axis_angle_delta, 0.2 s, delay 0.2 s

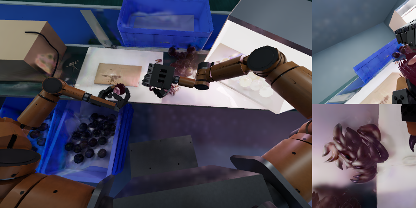R 591 35 37, 15 11 -98, -82 -55 -18, 23, tips -95 -80 142, -94 -110 143, -60 -115 141, -37 -90 42, -19 -109 36. L 572 221 93, 89 -45 -4, -44 -89 14, 44, tips -94 72 151, -111 132 146, -79 141 146, -36 90 44, -18 109 35. Base. Head 20 45. Camera 186 70 742, 37 -6 -93, -14 -99 1

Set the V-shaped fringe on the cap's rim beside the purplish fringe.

right position: 0.0 0.2 1.0; gripper: 2.2; thumb: 0.0 0.0 0.0; index: 0.0 0.0 0.0; ring: 0.0 0.0 0.0; little: 0.0 0.0 0.0
left position: 0.0 0.0 0.0; gripper: 4.2; thumb: 0.0 0.0 0.0; index: 0.0 0.0 0.0; middle: 0.0 0.0 0.0; ring: 0.0 0.0 0.0; little: 0.0 0.0 -0.1
head: -0.1 -0.1
